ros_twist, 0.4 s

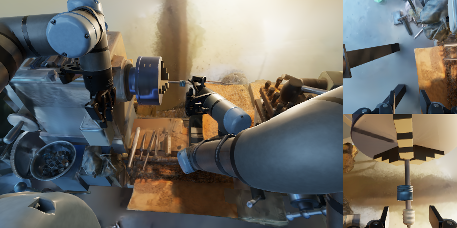R 699 -37 192, 84 43 -33, 37 0 93, 56. L 449 225 273, -34 1 -94, 93 -14 -34, 36. Camera 89 -4 758, 63 5 -77, 6 -100 -2

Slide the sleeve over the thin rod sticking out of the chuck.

right_twist: {linear: {x: -0.080, y: -0.032, z: 0.055}, angular: {x: 0.00, y: 0.00, z: 0.00}}
right_gripper: {position: 0.055}
left_twist: {linear: {x: 0.000, y: 0.000, z: 0.000}, angular: {x: 0.00, y: 0.00, z: 0.00}}
left_gripper: {position: 0.037}
